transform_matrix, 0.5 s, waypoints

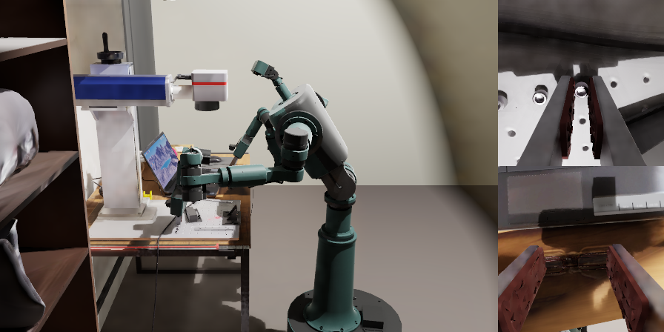R 536 -234 101, 49 0 -87, 0 -100 0, 36. L 646 244 38, 16 -11 -98, 6 -99 12, 7. Base. Head 17 64. Camera 113 1826 855, 16 -93 -34, -99 -17 0
right matrix: 0.869 -0.003 0.495 0.536 -0.005 -1.000 0.002 -0.234 0.495 -0.004 -0.869 0.101; gripper: 0.036
left matrix: 0.984 0.063 0.164 0.646 0.081 -0.991 -0.107 0.244 0.156 0.119 -0.981 0.038; gripper: 0.007
base: 0.000 0.000 0.000
head: 0.300 1.119

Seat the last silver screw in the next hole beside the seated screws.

right matrix: 0.870 -0.003 0.494 0.536 -0.005 -1.000 0.002 -0.234 0.494 -0.005 -0.870 0.101; gripper: 0.034
left matrix: 0.985 0.063 0.162 0.642 0.081 -0.991 -0.107 0.248 0.154 0.119 -0.981 0.036; gripper: 0.000
base: 0.000 0.000 -0.004
